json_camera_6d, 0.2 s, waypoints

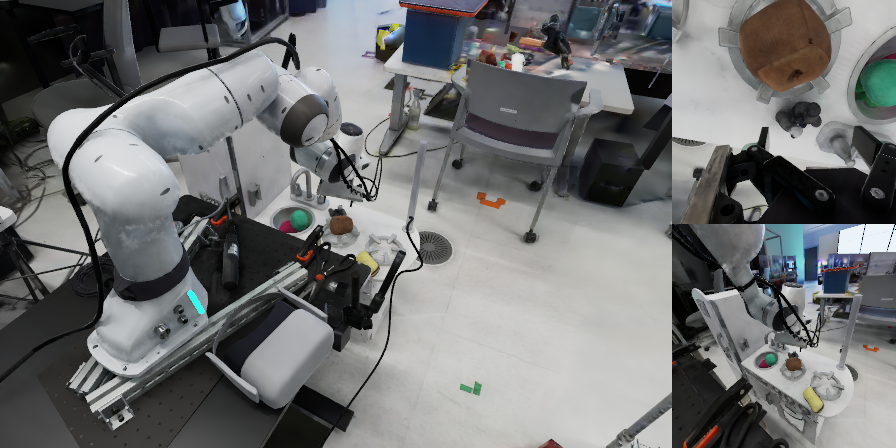R 7 -72 1419, -11 57 81, -98 -17 -1, 87. Camera 984, 0 -74 -67
{"arm": {"position": [0.007, -0.072, 1.419], "rotation": [-0.136, 0.801, -0.582, -0.985, -0.174, -0.008], "gripper": 0.087}}

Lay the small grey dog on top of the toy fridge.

{"arm": {"position": [0.006, -0.046, 1.464], "rotation": [-0.114, 0.810, -0.575, -0.989, -0.148, -0.013], "gripper": 0.087}}
